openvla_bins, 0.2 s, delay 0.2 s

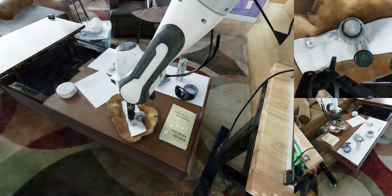R -75 70 705, -2 69 72, 7 72 -69, 88. Camera 688, 3 -64 -77

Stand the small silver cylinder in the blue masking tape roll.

128 131 131 126 128 128 255
